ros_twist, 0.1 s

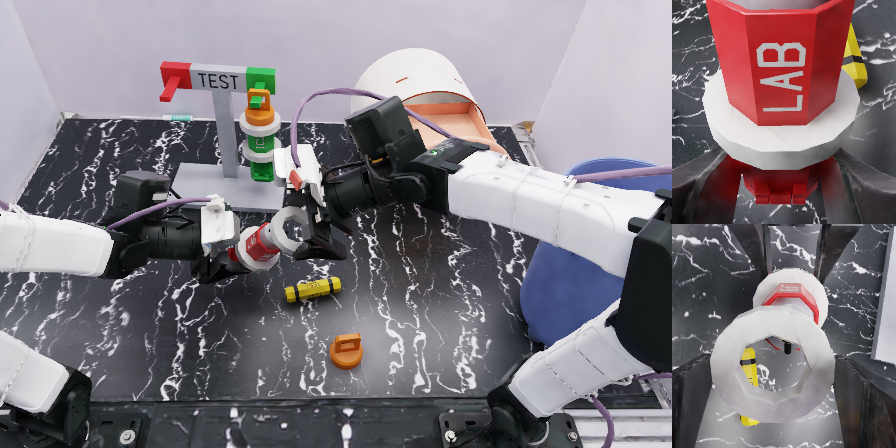R 226 8 194, 6 85 -53, 93 14 33, 72. L 266 91 86, 24 -91 -35, -93 -10 -35, 46. Camera -254 -10 708, 69 -6 -72, -2 -100 6

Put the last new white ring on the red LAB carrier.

right_twist: {linear: {x: 0.001, y: -0.005, z: 0.002}, angular: {x: 0.00, y: 0.00, z: 0.00}}
right_gripper: {position: 0.030}
left_twist: {linear: {x: 0.000, y: 0.000, z: 0.000}, angular: {x: 0.00, y: 0.00, z: 0.00}}
left_gripper: {position: 0.000}
